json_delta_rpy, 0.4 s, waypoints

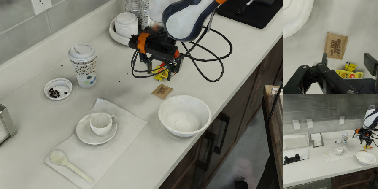R 479 -124 72, 1 1 -100, 96 -28 1, 64. Camera 407 663 754, 12 -70 -70, -99 -16 0

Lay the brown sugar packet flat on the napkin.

{"arm": {"position": {"x": -6.8, "y": 9.4, "z": -64.5}, "rotation": {"roll": -1.0, "pitch": 0.4, "yaw": -10.6}}}
